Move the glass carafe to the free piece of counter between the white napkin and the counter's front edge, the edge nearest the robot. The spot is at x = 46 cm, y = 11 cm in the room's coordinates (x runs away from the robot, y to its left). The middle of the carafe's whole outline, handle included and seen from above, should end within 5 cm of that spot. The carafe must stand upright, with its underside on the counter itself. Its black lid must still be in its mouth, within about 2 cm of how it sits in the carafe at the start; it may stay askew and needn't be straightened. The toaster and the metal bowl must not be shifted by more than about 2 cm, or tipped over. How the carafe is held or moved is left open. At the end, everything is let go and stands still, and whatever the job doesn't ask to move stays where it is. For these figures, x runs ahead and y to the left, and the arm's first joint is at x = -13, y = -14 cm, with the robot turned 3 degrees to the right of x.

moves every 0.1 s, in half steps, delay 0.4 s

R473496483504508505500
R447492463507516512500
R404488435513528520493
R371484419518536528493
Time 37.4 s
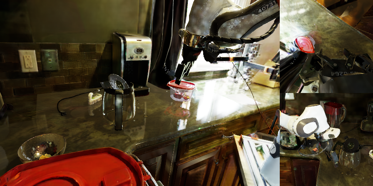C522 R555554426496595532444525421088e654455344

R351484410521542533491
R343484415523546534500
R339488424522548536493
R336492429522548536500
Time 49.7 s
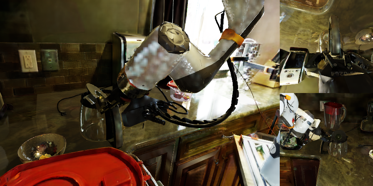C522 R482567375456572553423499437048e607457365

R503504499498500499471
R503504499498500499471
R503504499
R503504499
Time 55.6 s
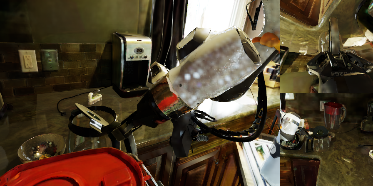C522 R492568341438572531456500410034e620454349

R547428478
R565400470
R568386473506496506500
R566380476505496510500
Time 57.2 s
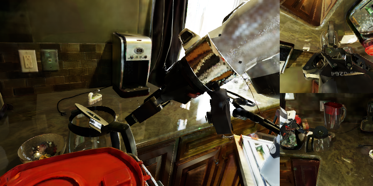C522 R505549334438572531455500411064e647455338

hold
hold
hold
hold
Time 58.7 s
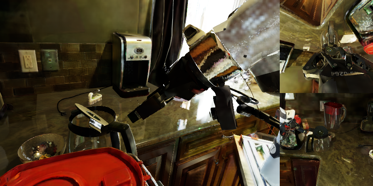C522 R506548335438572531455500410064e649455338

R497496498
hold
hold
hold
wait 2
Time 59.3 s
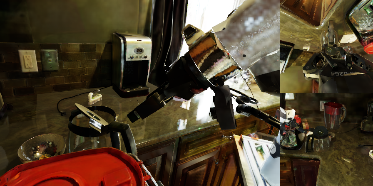C522 R506547335438572531455500410064e649455338

hold
hold
hold
hold
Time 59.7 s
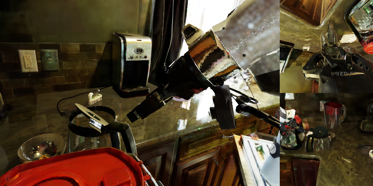C522 R506547334438572531455500410064e649455338

done
